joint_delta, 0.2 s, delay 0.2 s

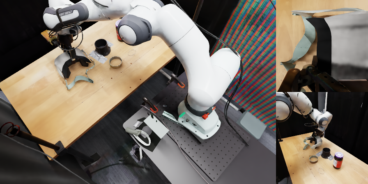R joints 13 59 12 -61 12 110 104, 657 332 83, -28 29 -91, 96 6 -28, 81. Camera -88 427 913, 36 -29 -89, -64 -77 -1

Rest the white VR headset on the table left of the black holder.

R506530489525488508503461
